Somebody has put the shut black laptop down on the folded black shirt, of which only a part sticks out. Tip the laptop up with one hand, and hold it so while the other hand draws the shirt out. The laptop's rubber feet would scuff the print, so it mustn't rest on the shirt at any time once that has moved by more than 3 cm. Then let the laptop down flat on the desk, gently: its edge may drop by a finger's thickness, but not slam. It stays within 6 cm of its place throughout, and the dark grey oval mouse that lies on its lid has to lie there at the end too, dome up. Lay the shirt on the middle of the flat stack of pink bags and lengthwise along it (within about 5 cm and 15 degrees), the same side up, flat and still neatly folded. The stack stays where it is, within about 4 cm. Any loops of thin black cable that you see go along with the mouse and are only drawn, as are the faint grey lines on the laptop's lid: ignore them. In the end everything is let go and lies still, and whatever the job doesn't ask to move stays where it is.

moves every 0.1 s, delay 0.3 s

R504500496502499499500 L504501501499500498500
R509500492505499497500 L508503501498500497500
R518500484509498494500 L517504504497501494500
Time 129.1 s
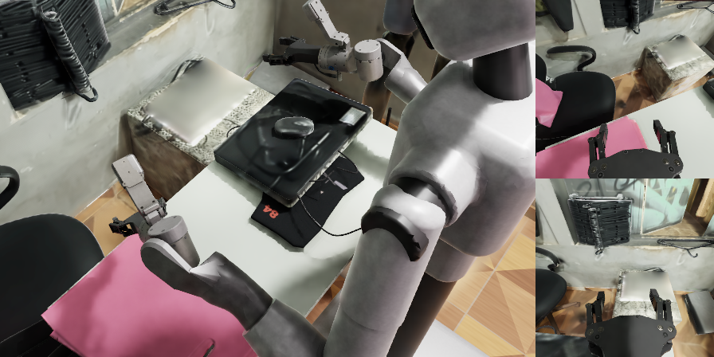C551 R503711525418526550552501585072e622707442 L436715402455559567583500556072e527702317

R524500478512497492500 L524507505496501492500
R528501475514497491500 L527507507496501491493
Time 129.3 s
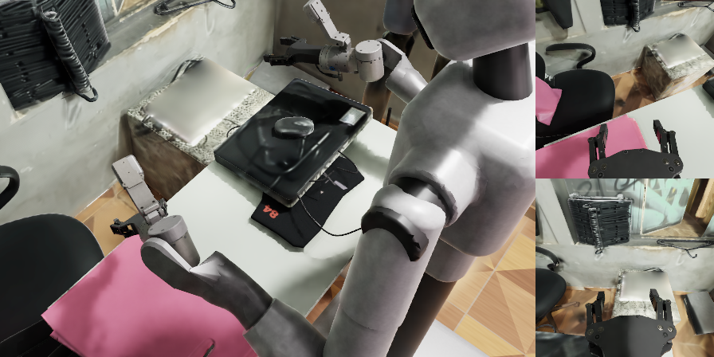C551 R505711523418526551552498585072e624706442 L437715402456561566582498556072e527702317

R529502474514496490500 L527507507496500490493
R519502480509497493500 L518505503496500494495e473471463
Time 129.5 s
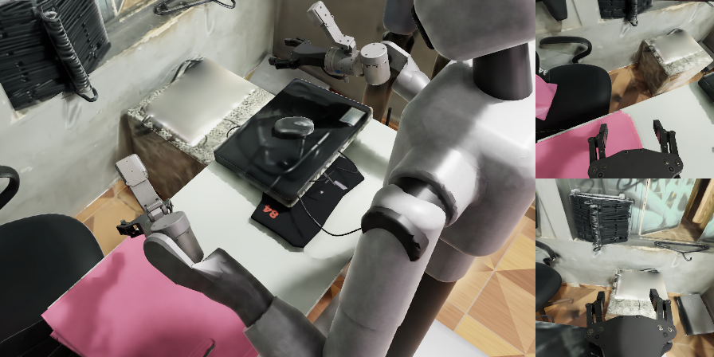C551 R508711521418526551551491586072e628706441 L440717402459564565582496556072e527702317

R519501481509498494500 L521510499493500493500e469466464
R524500478512497492500 L527513501492501490500e472469473
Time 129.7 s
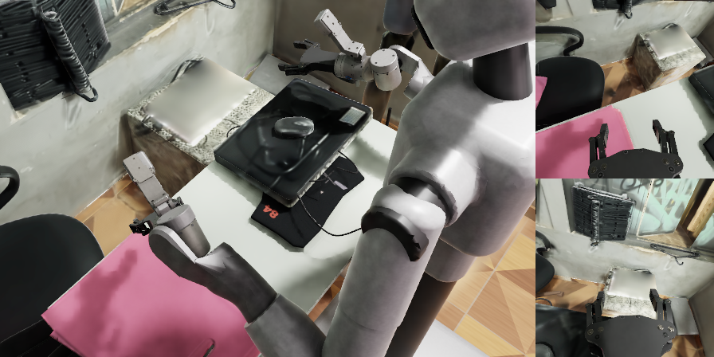C551 R515711515419526552547476585072e637704439 L446718405464567565582490556067e524700314

R519502481509497493500 L521510500494501493500e480480486
R519503481509497493500 L518507501495501494494
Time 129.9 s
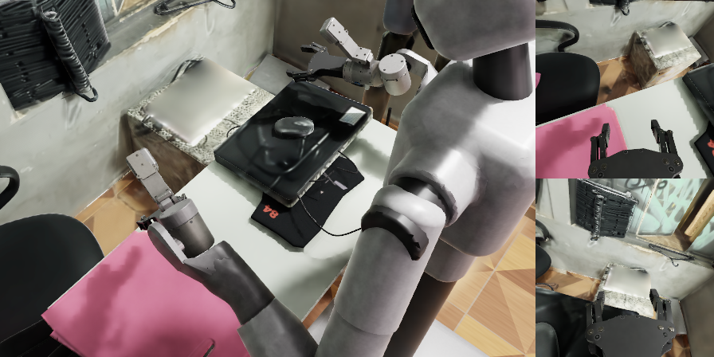C551 R519711512419526553545468583072e644702438 L450719406467571563581487557066e519695308

R524501477512497492500 L524508504495501492494
R518503481509497494500 L517505504496501495500e485487496
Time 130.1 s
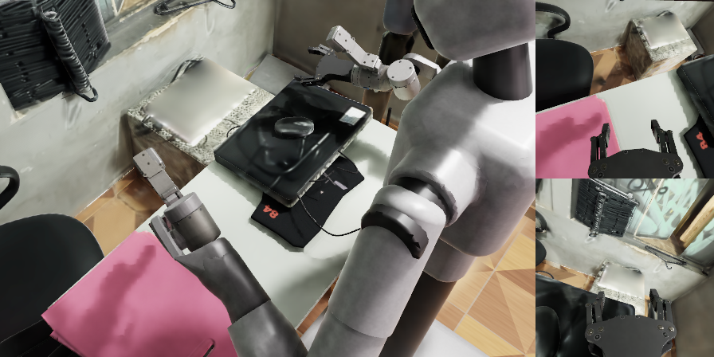C551 R524711508420526553541460582072e649699437 L454721406472576559581485557066e515691304

R518505480509497493500 L517505503496501494500e487490499
R523504477512497491500 L523508503495500492500
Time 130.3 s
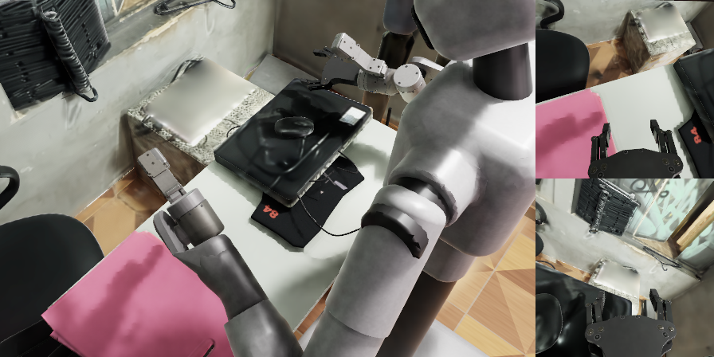C551 R528711505420526555538450578072e654696436 L459723406478579557580481557061e513688303

R516505480507498493500 L516506503497500494500
R517505480508498493500 L518505505497501494494e485488499
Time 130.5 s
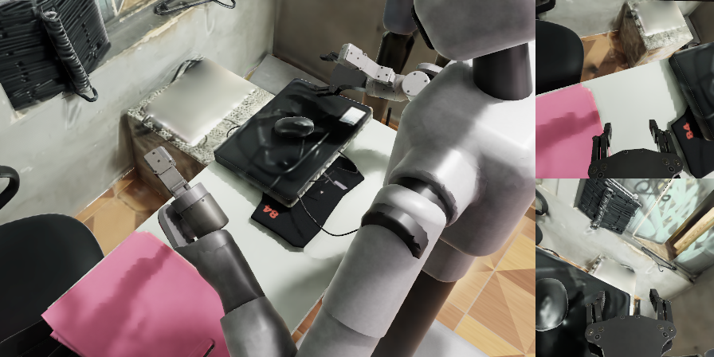C551 R531711502421525555534444575072e660693435 L463724407481581555579479557060e510687304

R522503477512497491500 L523507504495500491494e478480497
R516506480507497493500 L515507501496501495500
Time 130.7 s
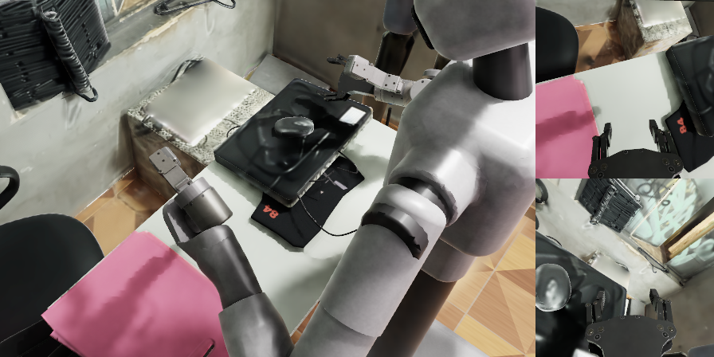C551 R535712498421526556531438572072e663690434 L466725407484583553578477558060e509687304

R517506480508497493500 L515507503496501495500
R522504477512497491500 L523509504495500491500e481483502
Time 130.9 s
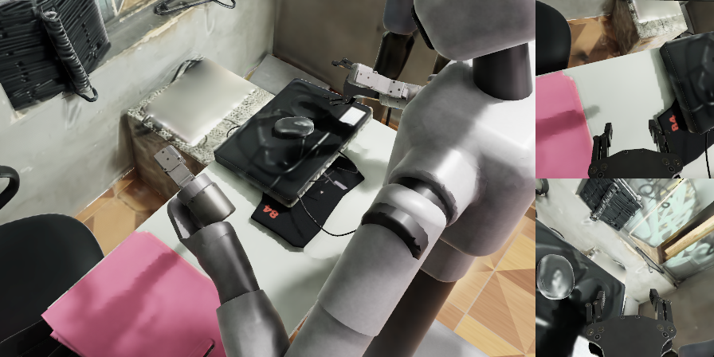C551 R540713494422526557525429566072e668686433 L472726409491586551576473559055e506684304

R517507480507498493500 L517506503497500494500e481479499
R517506480507498493500 L514506500496500495494
